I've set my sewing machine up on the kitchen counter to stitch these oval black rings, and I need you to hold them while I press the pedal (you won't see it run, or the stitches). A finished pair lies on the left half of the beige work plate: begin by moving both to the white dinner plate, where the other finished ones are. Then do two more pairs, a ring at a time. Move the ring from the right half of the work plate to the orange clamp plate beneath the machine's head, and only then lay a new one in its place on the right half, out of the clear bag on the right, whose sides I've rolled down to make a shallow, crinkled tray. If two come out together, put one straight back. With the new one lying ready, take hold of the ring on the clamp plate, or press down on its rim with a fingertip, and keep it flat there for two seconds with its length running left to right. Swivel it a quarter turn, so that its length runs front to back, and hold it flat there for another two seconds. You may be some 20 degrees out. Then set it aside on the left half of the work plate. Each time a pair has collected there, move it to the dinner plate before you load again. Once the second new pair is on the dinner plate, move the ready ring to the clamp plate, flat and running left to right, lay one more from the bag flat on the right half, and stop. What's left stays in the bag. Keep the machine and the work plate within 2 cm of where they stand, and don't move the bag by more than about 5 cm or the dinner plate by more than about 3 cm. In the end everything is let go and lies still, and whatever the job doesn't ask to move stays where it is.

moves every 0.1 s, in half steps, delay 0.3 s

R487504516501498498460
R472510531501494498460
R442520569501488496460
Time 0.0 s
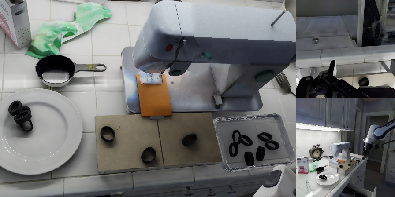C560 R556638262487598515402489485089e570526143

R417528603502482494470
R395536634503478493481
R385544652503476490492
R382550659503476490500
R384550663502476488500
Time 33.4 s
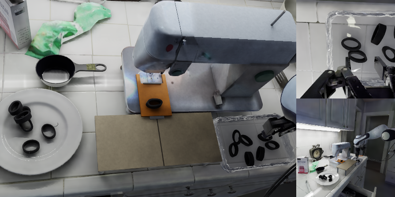C560 R630668320502600499402502480045e584569214

R500502503502494504500
R497502503502496504500
R493500505
R492500504
R493500502
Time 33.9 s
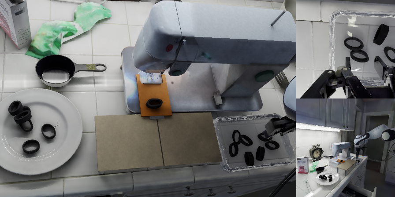C560 R631667320502600499403501477045e584569214

R496500502
hold
hold
hold
hold
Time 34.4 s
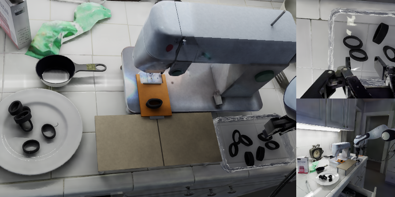C560 R630668320501600500403501476045e585569214

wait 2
R500512503
R500526503500498500500
R502532504
R502532507
R505534509
R506534512
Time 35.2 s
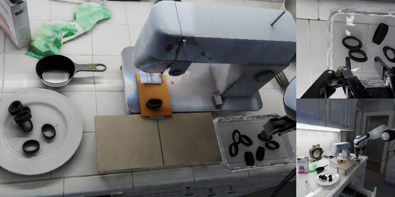C560 R630668320500600500403500476045e585570214

R506532512
R506530512
R504522511
R504514511
R504506511
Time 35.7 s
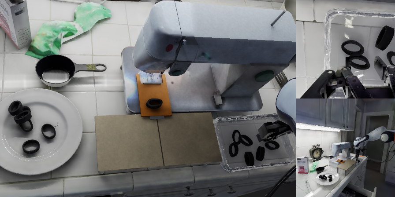C560 R630675320499600498403499476045e585573216

R504502511
R504502511
R504502508
R502504504
hold
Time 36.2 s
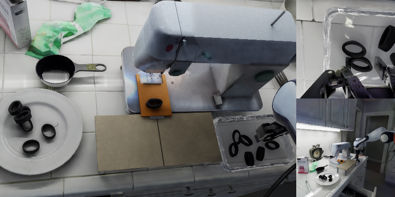C560 R630677320499600498403499476045e585574216

R500502500500498500460
R498502499500498500460
R498500499500498500460
R500500497500500500464
R500488497500500500465
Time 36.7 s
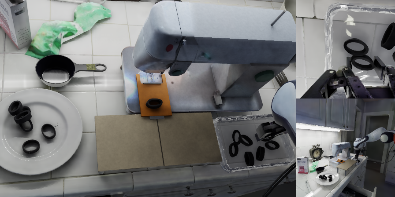C560 R630678321500600500403500475042e586574216

R500476497500500500465
R500450497
R500426497
R498416493
R497414487
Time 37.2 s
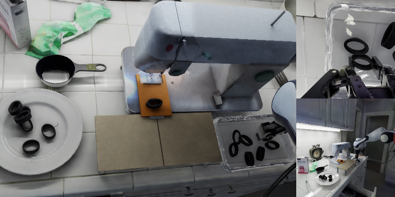C560 R630677322500600501403500475036e586574216

R498438483494500501490
R498462480493500499490
R499482482493500499490
R499490482493500499490
R501490483493500499490
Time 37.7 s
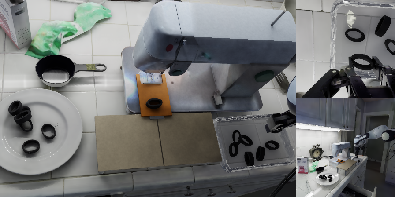C560 R630666324499600503403500475036e585570214

R501490483493500499490
R503490487
R505490491
R502492494
R503494497
